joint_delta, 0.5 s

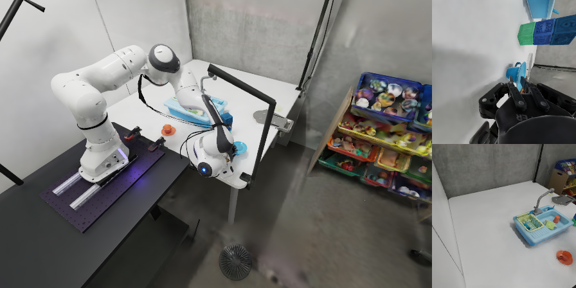R joints -9 79 -50 -116 143 88 -51, 411 -451 46, 86 0 -50, 50 0 86, 27. Camera -265 -733 848, 60 36 -71, 51 -86 -1

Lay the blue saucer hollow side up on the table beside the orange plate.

R502498496496499498501473
